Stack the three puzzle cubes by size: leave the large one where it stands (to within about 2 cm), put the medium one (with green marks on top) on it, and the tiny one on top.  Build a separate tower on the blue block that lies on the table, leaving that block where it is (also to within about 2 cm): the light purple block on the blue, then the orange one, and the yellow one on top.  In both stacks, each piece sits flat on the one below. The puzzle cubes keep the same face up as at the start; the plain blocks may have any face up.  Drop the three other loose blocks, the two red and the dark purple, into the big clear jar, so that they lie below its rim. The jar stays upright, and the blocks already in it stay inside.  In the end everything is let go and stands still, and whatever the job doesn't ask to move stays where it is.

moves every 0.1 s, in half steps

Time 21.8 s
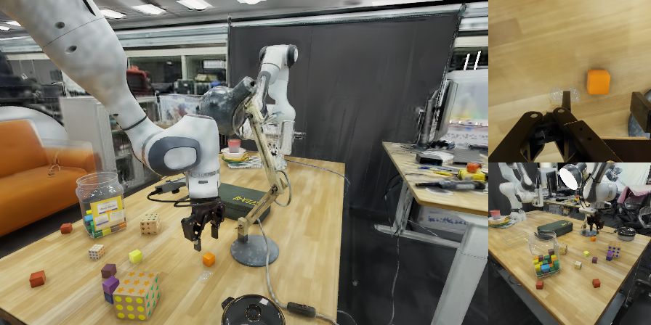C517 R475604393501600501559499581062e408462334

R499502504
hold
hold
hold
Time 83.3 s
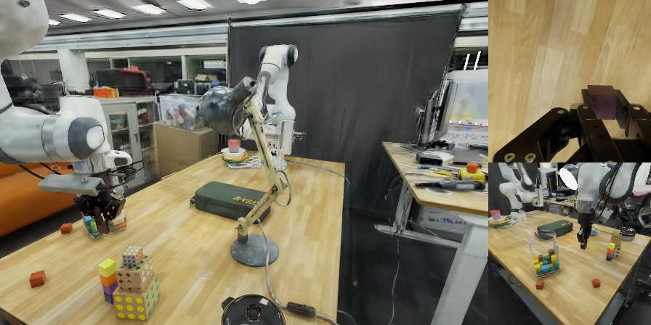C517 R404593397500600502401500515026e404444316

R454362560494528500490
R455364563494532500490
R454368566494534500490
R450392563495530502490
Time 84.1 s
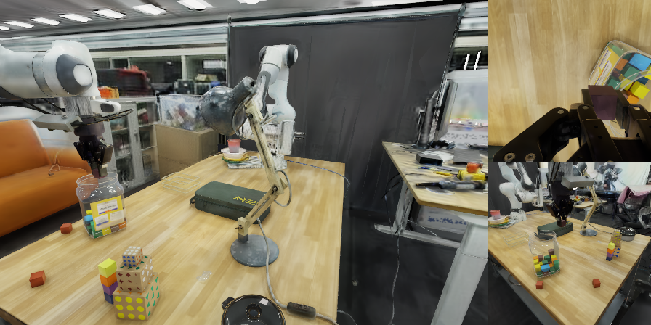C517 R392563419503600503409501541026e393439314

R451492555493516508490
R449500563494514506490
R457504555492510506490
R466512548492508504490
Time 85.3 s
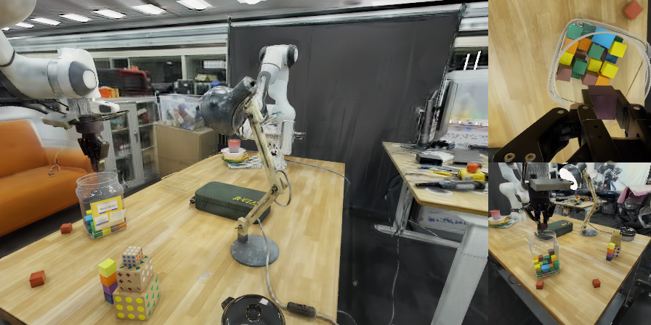C517 R380566437500600502414499550026e393448327

R492510506
R494506500
R497502497
R498498495
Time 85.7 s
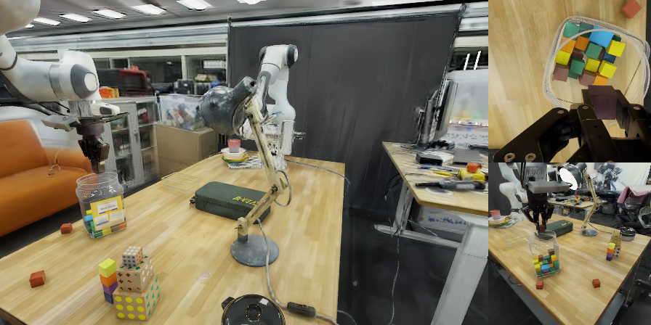C517 R380567438500600502414499550026e393450329

R498496493
R498496493
R498496493
R498498495
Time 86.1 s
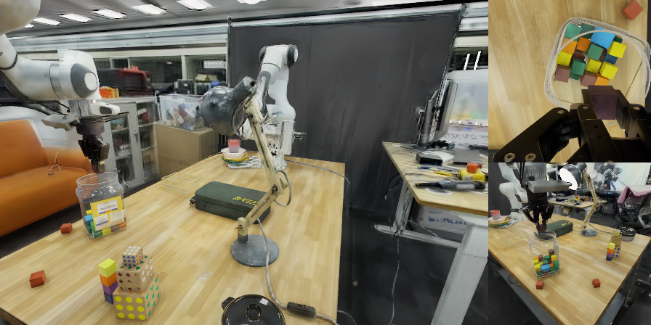C517 R380567437501600501414500550026e393450329

R497498497
hold
hold
hold
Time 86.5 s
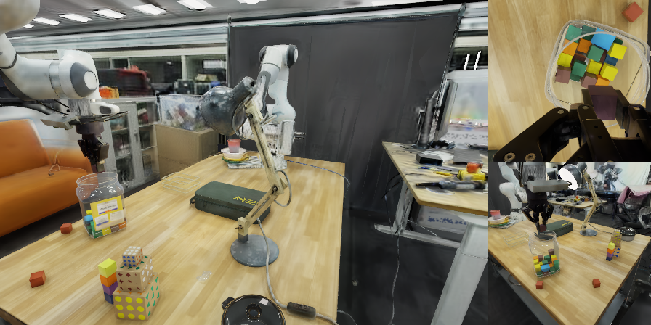C517 R380567437501600500413501550026e393450330

hold
R500514500
R500528500
R500552500
R499572502
R500572506
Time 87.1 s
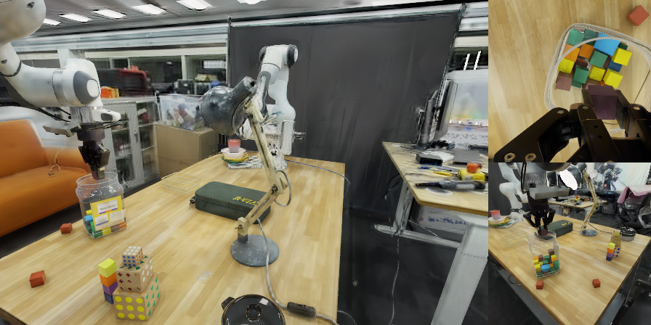C517 R380573436500600498413502550026e394452332

R497566508
R499542508504502499519
R499520508506502500519
R500504511506502500519
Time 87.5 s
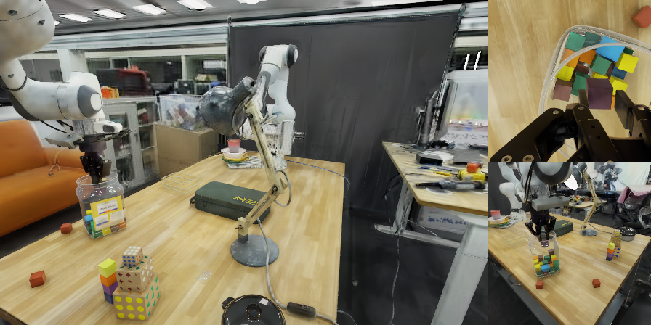C517 R379581436500600497413501549037e395456334

R500496511506502500512
R501496509504502499500
R500498506
R501498504
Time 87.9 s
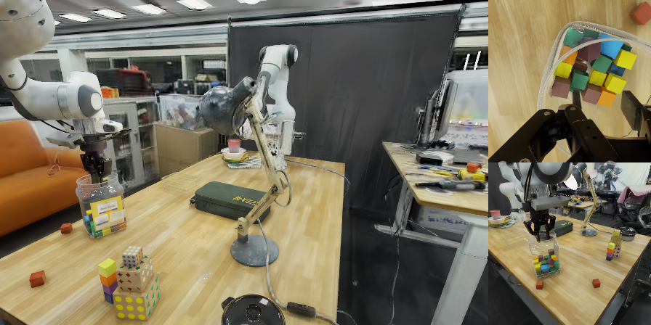C517 R379580437500600498413500550045e395456334

hold
hold
hold
R499502496
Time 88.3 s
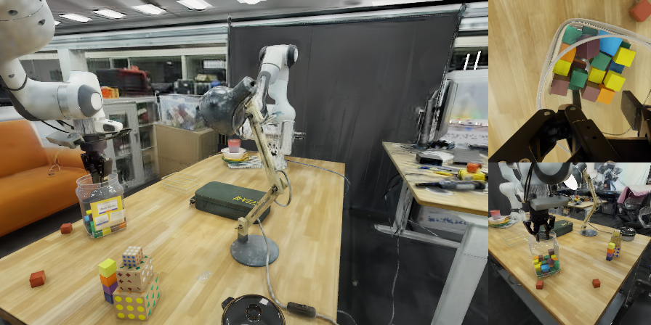C517 R380580437500600499414500550045e395456334

R499502496
R499484496
R499468496
R499436496
R499408496
R495402479497504501500
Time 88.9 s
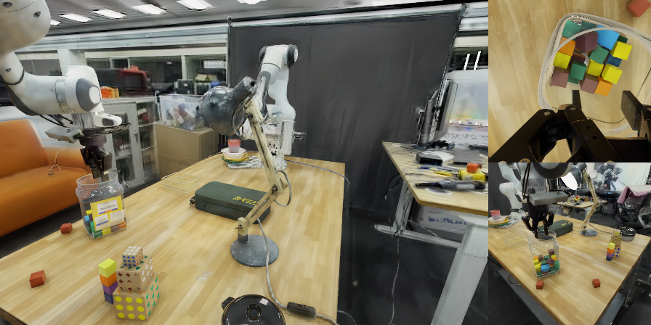C517 R380574439501600501414500550045e394453332

R490406461497506503500
R480436430497510503517
R475464402494512504517
R472482386494514504515
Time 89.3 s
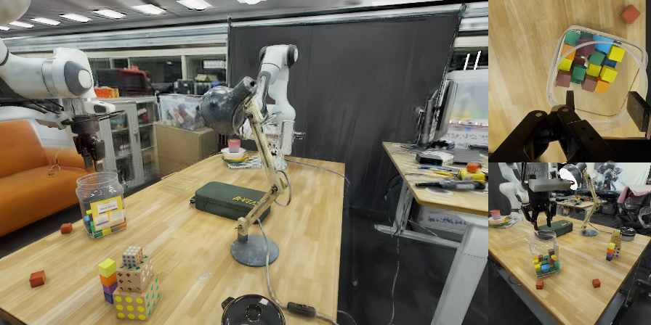C517 R378565433501600501416501554059e392447326

R473496383497516503506
R476504381499518504500
R478510380499520502500
R483506403499516502500
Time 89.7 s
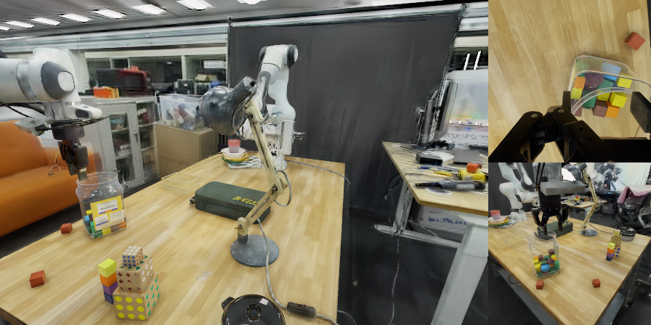C517 R374568419501600500420501560062e388440318

R488514407499518502500
R489522409499522502500
R489534405499524504500
R491528423499520504500
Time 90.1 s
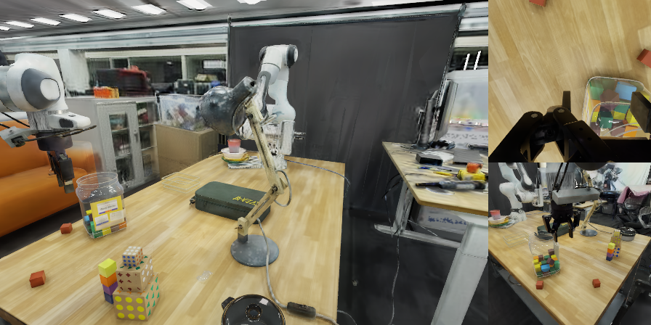C517 R372573407501600499426501567062e386437314

R494534426501520503500
R497540429501522503500
R499550423501524503500
R503540437500518500500
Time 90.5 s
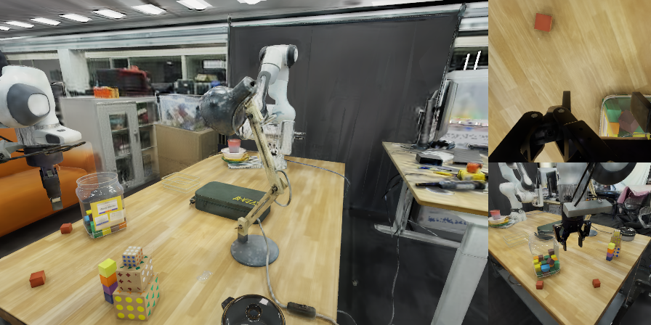C517 R371581398499600500433500574062e386436313

R503544437501516498500
R502548439501516498500
R500556434501518498500
R498548444500514500500
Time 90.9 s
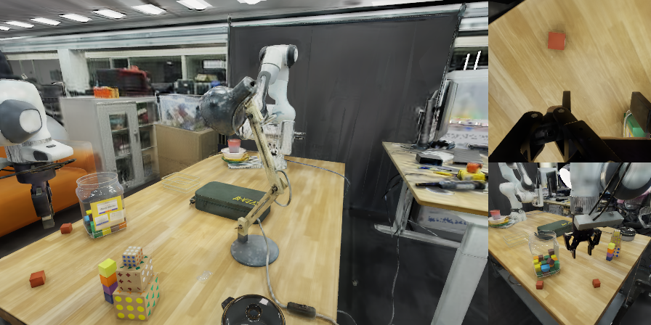C517 R372588388500600500440500580062e385437313

R496552444500512500500
R496556444500512500500e492512523
R495560441500512500500
R494550451497510501500
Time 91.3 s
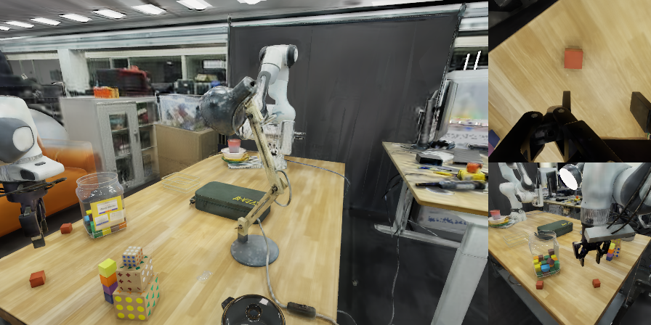C517 R372596380500600500445500583062e385438316

R493546459497508501500
R497540471500508500500
R500536477
R499534478
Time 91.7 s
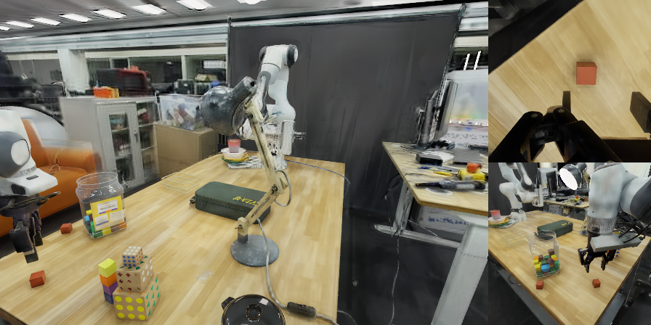C517 R371602375500600500448500585062e384440319

R498528482
R498524487497502501500
R499522491
R500522494
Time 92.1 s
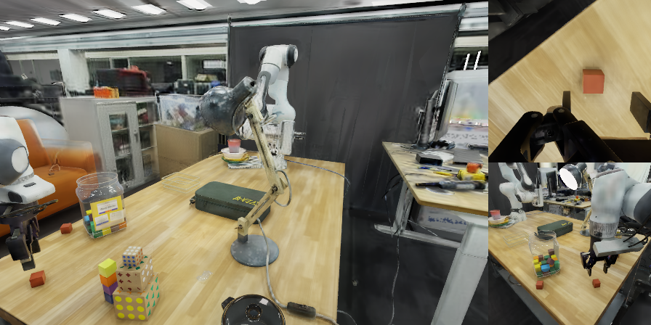C517 R371605373500600500449500586062e384442322

R501524496
R501524498
R500518500
R499512502
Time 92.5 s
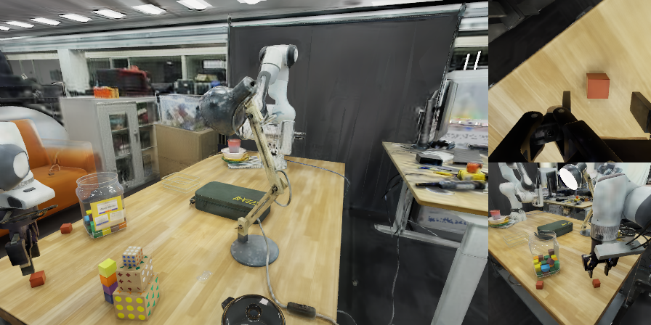C517 R371607372499600499449500586062e383443323

R501508504
R502506507
R502506507
R500506506
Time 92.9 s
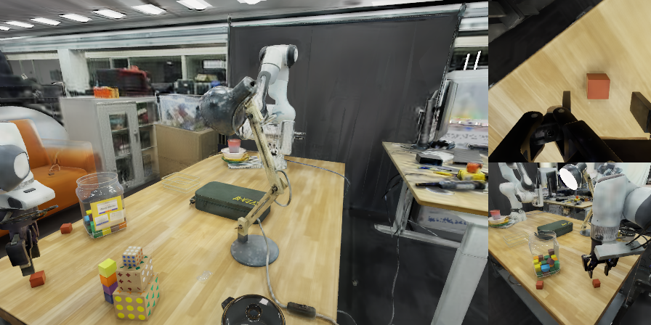C517 R371607372499600499449500586062e383443324

R501506504
R499504504
hold
hold
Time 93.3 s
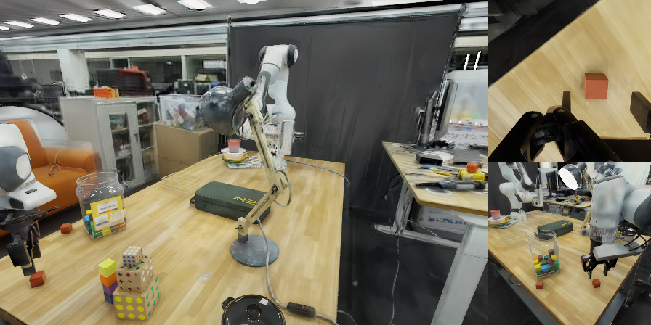C517 R371608372499600499449500586062e383444325

hold
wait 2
R501518498501498498500
R501536498501494498500
R500552500
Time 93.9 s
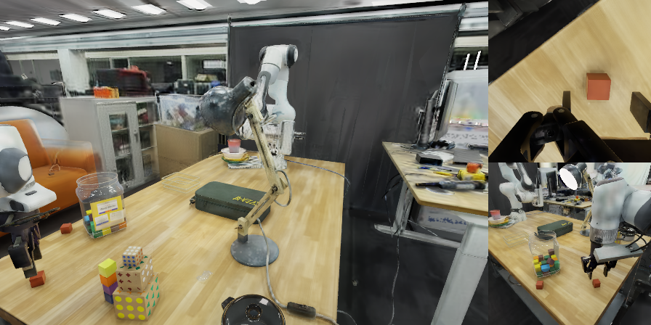C517 R371610372501600500447501585062e382445327

R497562501
R497556503
R498546506
R498528506
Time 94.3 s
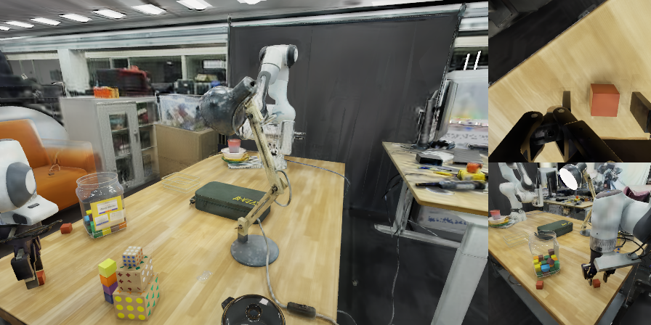C517 R371618372501600499446501584062e380451333

R499514508
R500504506
R500500506
hold
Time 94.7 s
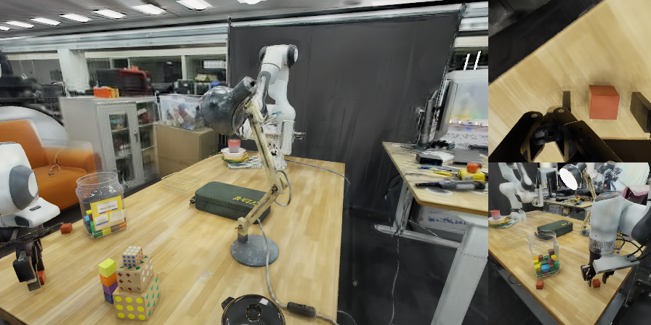C517 R371619372501600499446501584062e379452334

hold
R500500500502500501460
R500500500502500501460
R499500497500500500460
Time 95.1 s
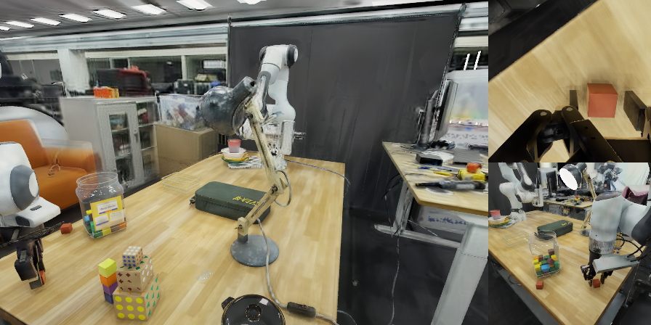C517 R371619373500600500446500584045e379452334

R499500497500502500460
R499500497500502500460
R499500497500500500469
R499500497499500502474
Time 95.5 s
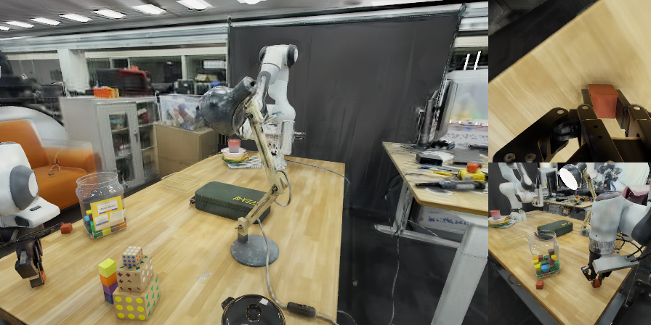C517 R371619373501600500447500585026e379452334

R499500497499500502474
R499500497499500502474
hold
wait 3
R501484498
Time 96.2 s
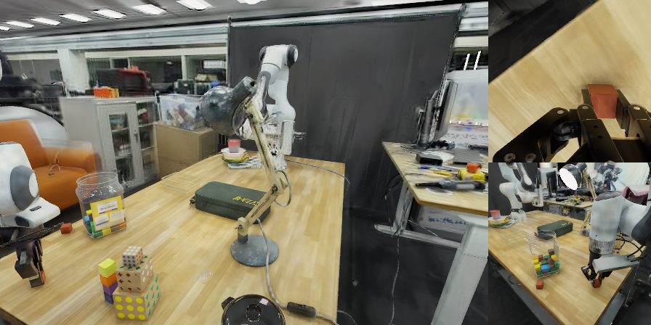C517 R371619373500600500447500585026e380452334

R501468498
R504432506
R510398514
R521368543500502494490
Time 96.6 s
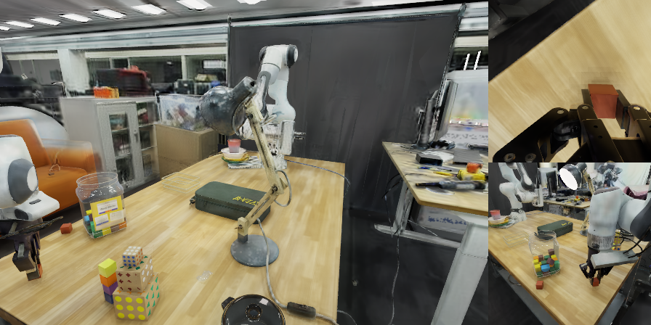C517 R369613375497600500448498585026e384448330

R528352565500504494490
R531350581498504493490
R528354588498502493490
R523358591498504495490
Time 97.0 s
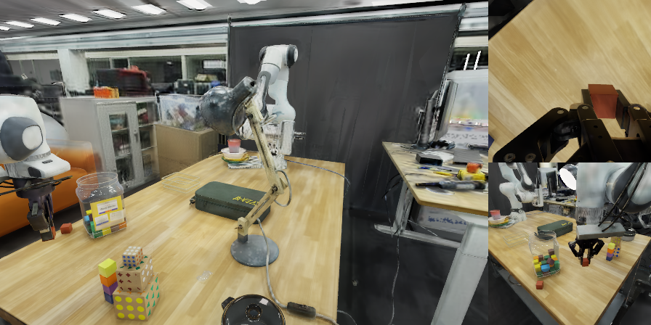C517 R373592388499600501451498587026e386439316

R517360591497504497490
R513364591496506499490
R511364595496506499490
R508388592496504501490
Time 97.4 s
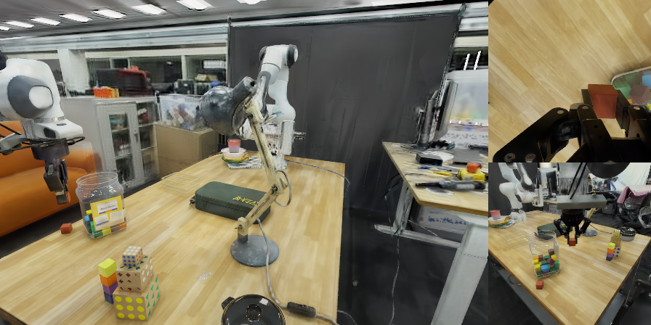C517 R376573403501600502454499589026e384435310

R505412589496504501490
R502432585495504502490
R497458564494502504490
R493478574494502506490
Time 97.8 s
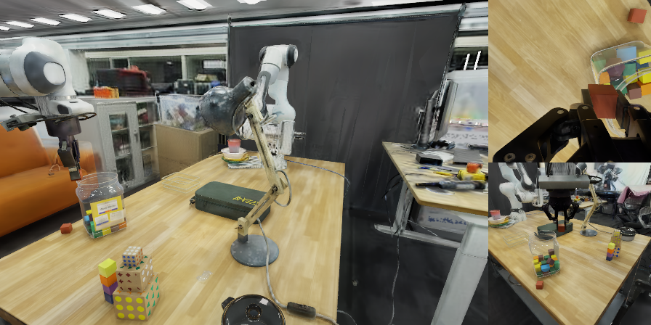C517 R379563414502600502456499590026e384436312

R493492582494502504490
R492498588494502504490e514544570
R494500578
R496508571
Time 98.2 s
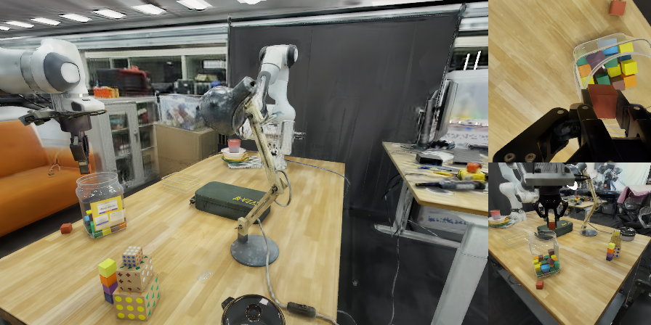C517 R379562425499600502457498590026e387440318

R496510560
R499510552
R499508546
R497506539
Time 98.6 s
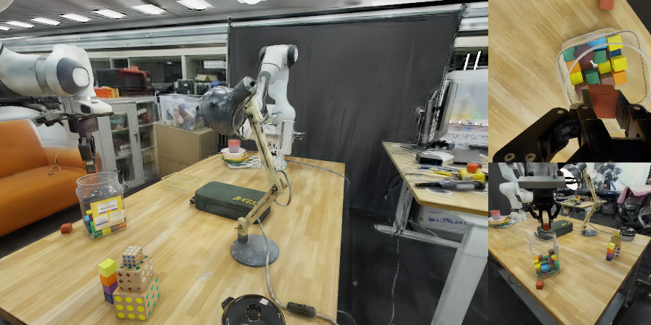C517 R379564431498600501457498590026e389444324

R497504533
R497504527
R497506522495502496490
R497508522496502494490
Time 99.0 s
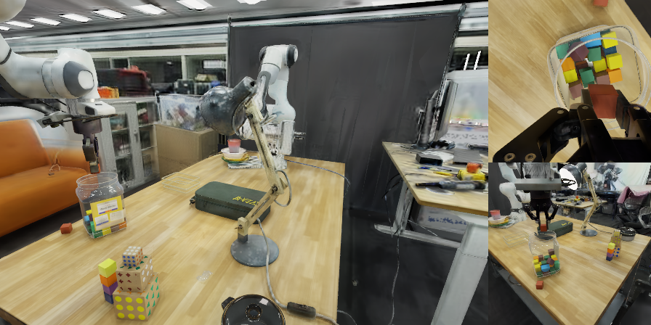C517 R379566434498600501457498590026e389447327

R495506520498502495490
R495504515
R496498511
R497496509
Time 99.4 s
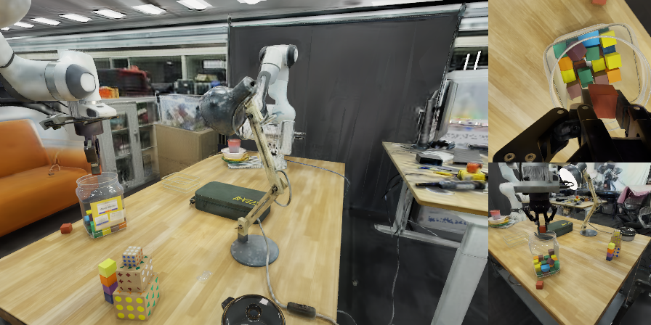C517 R379567436498600501457498590026e390448328

R497494509
R495494509
R494496506
R497498503
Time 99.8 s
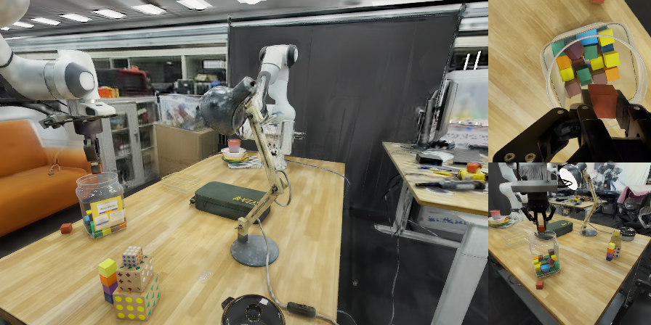C517 R379566437500600501457499591026e389448329

hold
hold
hold
hold
